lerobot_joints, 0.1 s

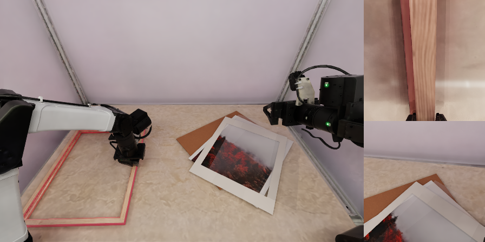R joints 17 61 50 -14 7 3, 356 -313 261, 89 15 -43, 17 -99 0, 91. L joints -35 113 76 -49 -3 -36, 310 192 29, 9 0 -100, 2 -100 0, 14. Camera -86 3 579, 77 0 -64, 0 -100 0
{"right_j1.pos": 17.4, "right_j2.pos": 61.2, "right_j3.pos": 49.8, "right_j4.pos": -13.7, "right_j5.pos": 6.6, "right_j6.pos": 3.0, "right_grip.pos": 100, "left_j1.pos": -35.1, "left_j2.pos": 112.9, "left_j3.pos": 76.4, "left_j4.pos": -49.1, "left_j5.pos": -3.1, "left_j6.pos": -36.3, "left_grip.pos": 15}

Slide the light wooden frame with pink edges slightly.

{"right_j1.pos": 17.4, "right_j2.pos": 61.2, "right_j3.pos": 49.8, "right_j4.pos": -13.7, "right_j5.pos": 6.6, "right_j6.pos": 3.0, "right_grip.pos": 100, "left_j1.pos": -35.2, "left_j2.pos": 112.9, "left_j3.pos": 76.4, "left_j4.pos": -49.1, "left_j5.pos": -3.1, "left_j6.pos": -36.2, "left_grip.pos": 0}
